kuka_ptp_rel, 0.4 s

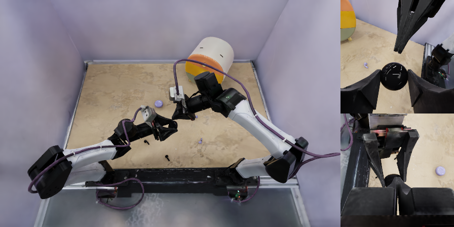R joints 40 77 78 -45 -44 -35, 191 -9 283, -6 87 -50, 100 8 1, 0. L joints -48 63 19 49 22 -15, 184 -1 220, 35 -93 7, -91 -32 25, 49. Camera -166 9 950, 49 0 -87, 0 -100 0

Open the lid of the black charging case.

R: PTP_REL {A1 -0.28, A2 -0.27, A3 -0.69, A4 0.69, A5 0.31, A6 0.45}
R: GRIP(0.6)
L: PTP_REL {A1 0.07, A2 0.37, A3 -0.03, A4 0.61, A5 0.04, A6 -0.33}
L: GRIP(6.2)
